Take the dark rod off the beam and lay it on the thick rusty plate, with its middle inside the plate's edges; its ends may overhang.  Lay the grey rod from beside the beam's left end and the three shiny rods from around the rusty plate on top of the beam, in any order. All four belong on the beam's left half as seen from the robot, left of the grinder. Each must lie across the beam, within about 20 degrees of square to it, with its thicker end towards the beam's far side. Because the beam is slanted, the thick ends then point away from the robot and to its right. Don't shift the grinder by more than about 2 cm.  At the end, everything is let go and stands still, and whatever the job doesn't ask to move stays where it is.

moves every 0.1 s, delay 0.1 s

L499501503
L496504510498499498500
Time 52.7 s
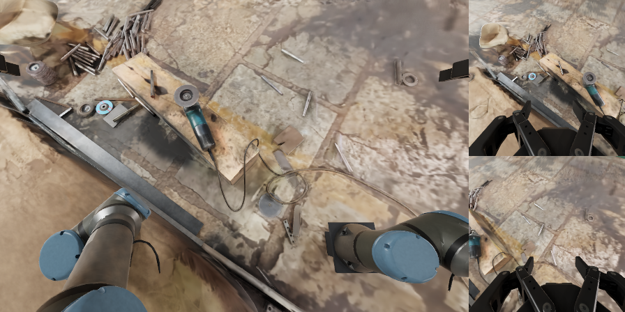C571 R620585325499588547600499503088 L377583327500588548600500501088

L493510522496499497500
L490516535493498495500
L490525547492497495500
L492534558490496494500
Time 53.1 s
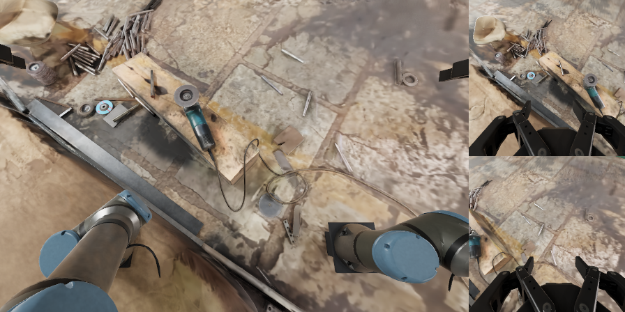C571 R620585325499588547600499503088 L375587336503590543600496503088

L498546567489496495500
L505557573487496496500
L514569576486496497500
L524579577486496498500
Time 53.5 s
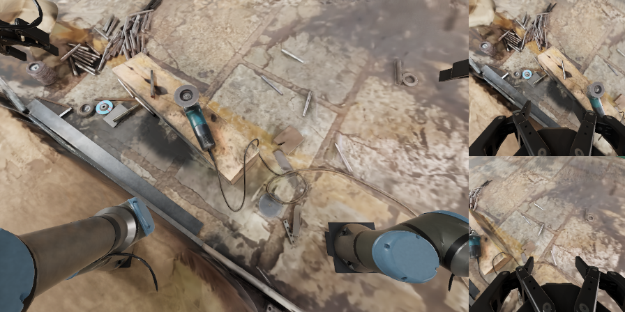C571 R620585325499588547600499503088 L374605361507595529599490510088

L533589574487496499500
L542595566487496501500
L547596556488496503500
L549593546489497504500
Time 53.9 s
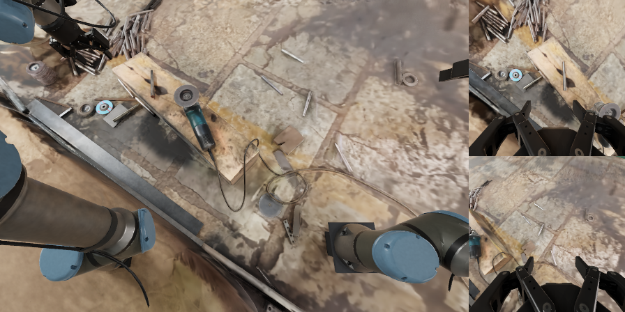C571 R620585325499588547600499503088 L386638387506599513598492516088

L547586535491498504500
L542575525493498503500
L533558516495498503500
L520536509497499502500
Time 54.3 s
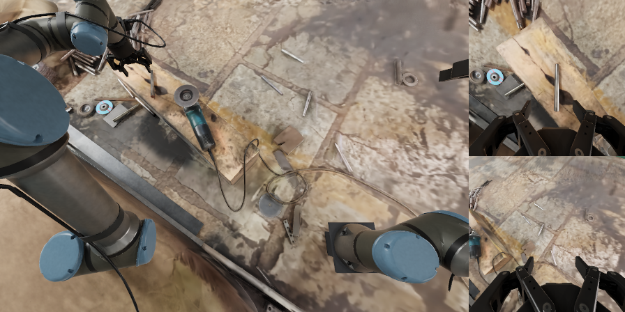C571 R620585325499588547600499503088 L403668399501600502598498520088

L509516504
L502504501
hold
hold
